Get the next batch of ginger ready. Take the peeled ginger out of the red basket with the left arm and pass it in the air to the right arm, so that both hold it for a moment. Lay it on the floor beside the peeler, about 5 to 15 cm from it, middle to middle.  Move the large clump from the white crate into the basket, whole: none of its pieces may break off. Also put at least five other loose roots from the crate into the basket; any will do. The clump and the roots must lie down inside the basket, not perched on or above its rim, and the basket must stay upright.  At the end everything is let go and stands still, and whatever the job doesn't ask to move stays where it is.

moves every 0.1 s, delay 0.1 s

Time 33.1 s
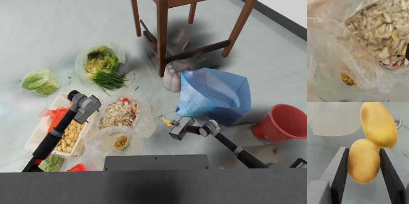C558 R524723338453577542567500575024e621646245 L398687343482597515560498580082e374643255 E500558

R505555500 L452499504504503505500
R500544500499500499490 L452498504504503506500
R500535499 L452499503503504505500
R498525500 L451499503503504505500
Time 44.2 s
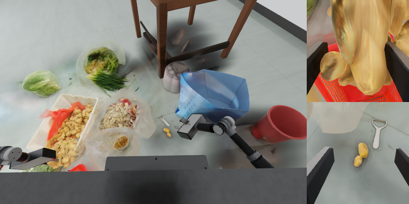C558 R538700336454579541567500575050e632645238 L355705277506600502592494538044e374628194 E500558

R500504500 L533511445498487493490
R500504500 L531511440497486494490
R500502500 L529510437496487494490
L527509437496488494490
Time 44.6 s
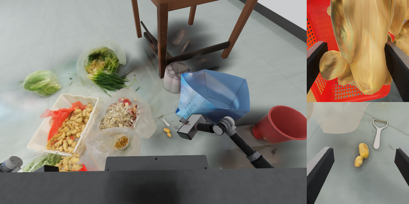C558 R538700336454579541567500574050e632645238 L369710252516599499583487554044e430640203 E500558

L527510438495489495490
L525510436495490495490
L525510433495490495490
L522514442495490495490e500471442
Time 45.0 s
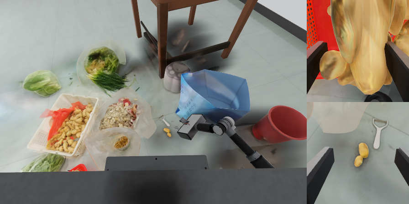C558 R538700336454579541567500574050e632645238 L380715227523597497572485567044e442632195 E500558

L520518444494490495490e498476457
L514530459495494497490
L509540474498498499490
L505545488499499499490e484501490
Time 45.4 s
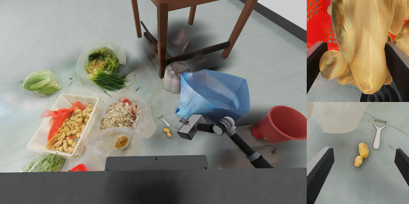C558 R538700336454579541567500574050e632645238 L386728209528596494564486575044e441626182 E500558

L502547496499499498490e475505491
L501539499499499499490
L500531499
L501522500e480501492
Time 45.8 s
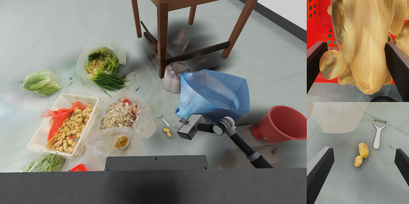C558 R538700336454579541567500574050e632645238 L386744208529596493563487577044e435627180 E500558

L501516500e478498486
L500513497
L500513498
L501511499e485499493
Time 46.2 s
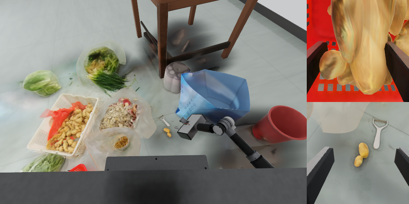C558 R538700336454579541567500574050e632645238 L387752208529596493563487577044e428628178 E500558

L501510500e482498490
L499505498500500499514
L500501498500500499514
L500499499499500500509
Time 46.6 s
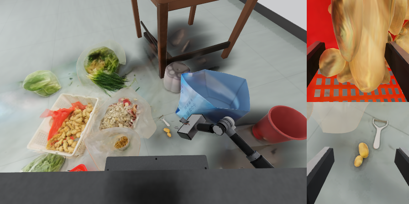C558 R538700336454579541567500574050e632645238 L386754210529596494563485576054e424628176 E500558

hold
hold
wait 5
L499494500
L497489500
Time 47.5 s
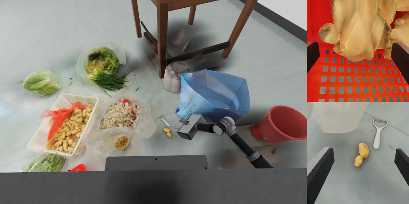C558 R538700336454579541567500574050e632645238 L386753209529595493563486576058e423627175 E500558

L493477502e491488482
L490467502e487483476
L491455502504494501500
L495447505507487502500
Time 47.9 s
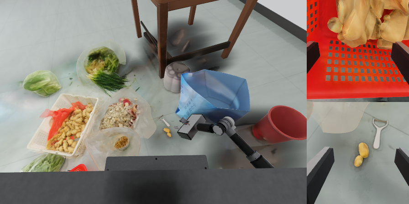C558 R538700336454579541567500574050e632645238 L384743211529595495561485577058e422624170 E500558

L493458524507486502500
L491473542506486502500e497495495
L488482558508485502500e491504502
L486489561508485502500
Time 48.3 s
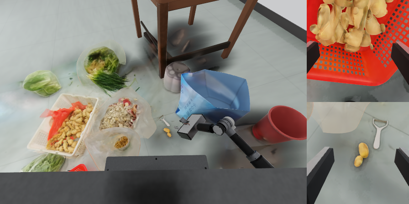C558 R538700336454579541567500574050e632645238 L379726226525596513542477588058e426620168 E500558

L486492565508486502500
L487492568507487502500e492519521
L486492567506488502500e488518520
L488492567507489502500
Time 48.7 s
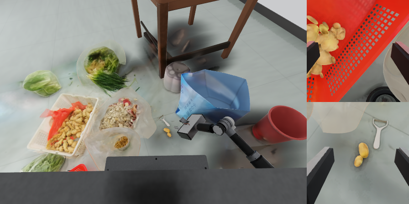C558 R538700336454579541567500574050e632645238 L374723250519595526524470592058e424627175 E500558

L487492567507488502500
L487491568507488501500e493520531
L487492567508486502500e495517530
L487492567509485502500
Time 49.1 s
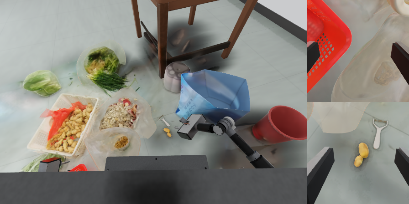C558 R538700336454579541567500574050e632645238 L366719283507591540505459591058e423637191 E500558

L487494565507488501500
L488495567505490501500
L487496568506490501500e489514540
L487496568507490502500e487511537
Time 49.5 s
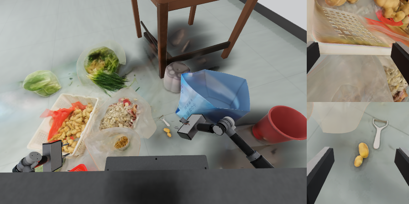C558 R538700336454579541567500574050e632645238 L361717312498586550490450586058e424643209 E500558

L488501566506488502500
L487504565507486501500
L489513560506489501500e492505542
L489522554504492501500e482504537
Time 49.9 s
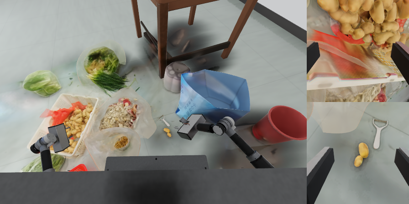C558 R538700336455579541567500574050e632645238 L354720339485581556475442577058e421647228 E500558

L488532545503496501500
L489539539502496500500
L490534531502496500500
L492529526502497500500
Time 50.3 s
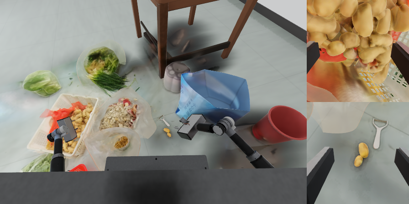C558 R538700336454579541567500574050e632645238 L350734353481579558472439574058e415648240 E500558

L494520517
L496511510500499500500
L498504505
L500500502e496500498
